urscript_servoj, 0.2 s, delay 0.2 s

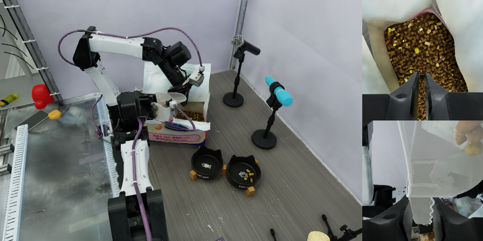R joints 81 71 53 6 20 85, 86 113 312, 47 86 -19, 4 -23 -97, 26. L joints -23 73 65 -46 15 20, 275 153 194, 42 -47 -78, -74 -68 1, 6. Camera 8 -529 843, 24 65 -72, 94 -34 0
servoj([1.4191, 1.2358, 0.9335, 0.1013, 0.3510, 1.4824]) # right
rq_move(178) # right
servoj([-0.3946, 1.2766, 1.1411, -0.7986, 0.2675, 0.3436]) # left
rq_move(239) # left

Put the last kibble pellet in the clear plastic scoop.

rq_move(255) # right
servoj([-0.4140, 1.3049, 1.6729, -1.2655, 0.3569, 0.3925]) # left
rq_move(255) # left
